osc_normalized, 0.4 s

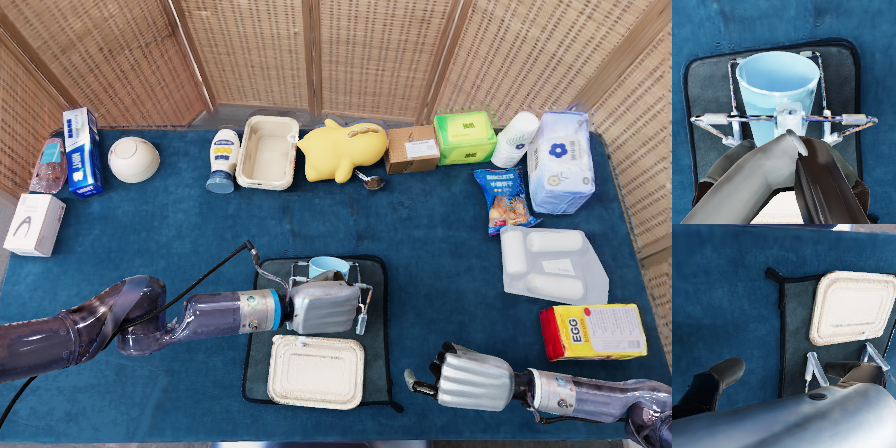R 266 -196 135, 16 40 -90, -3 92 40, 68, tips 1 82 133, -4 140 146, -20 74 102, -28 69 77, -43 71 65. L 386 -21 163, 27 0 -96, -8 -100 -2, 46, tips 3 89 125, 19 132 143, 28 80 100, 37 74 77, 49 74 66. Camera 236 -29 864, 38 0 -93, 1 -100 1

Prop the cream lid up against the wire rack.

[0.000, 0.000, 0.000, 0.000, 0.000, 0.000, -0.28, 0.000, 0.000, 0.000, 0.000, 0.000, 0.000, 0.000, 0.000, 0.000, 0.000, 0.000, 0.000, 0.000, 0.000, 0.000, -0.067, 0.010, 0.228, 0.002, 0.001, -0.019, -0.07, 0.000, 0.000, 0.000, 0.000, 0.000, 0.000, 0.000, 0.000, 0.000, 0.000, 0.000, 0.000, 0.000, 0.000, 0.000]
